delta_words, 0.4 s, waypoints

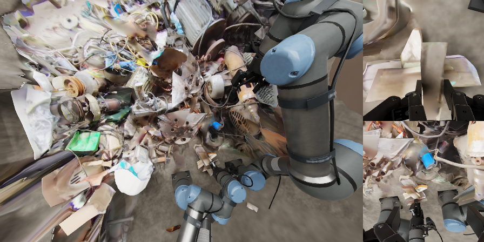R 312 476 166, 2 89 -46, 100 0 4, 88. L 279 814 -241, -2 100 8, 45 8 -89, 32. Camera 913, 9 99 8, 100 -9 0

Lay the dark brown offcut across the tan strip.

R right 0 tipaway 0 L left 23 down 3 away 30 tipaway 1 ccw 3 tipleft 1 close 31
